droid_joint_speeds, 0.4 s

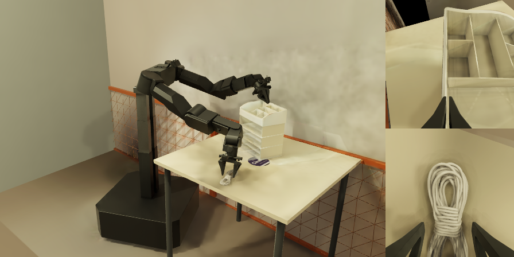R joints -68 18 -27 -16 -4 -74 48, 650 -521 24, -5 -30 -95, -99 17 0, 54. L joints 72 -2 -37 51 47 -19 -63, 784 -50 273, 51 -60 -62, -77 -64 -1, 3. Torso joints 120. Base. Camera 892 -1984 798, -26 90 -34, 96 28 0

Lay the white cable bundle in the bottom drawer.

[-0.05, 0.04, -0.14, 0.15, -0.12, 0.05, -0.26, 0.46, -0.01, 0.00, 0.00, 0.01, 0.00, 0.00, 0.00, 1.00, 0.000, 0.000, 0.000, 0.000]
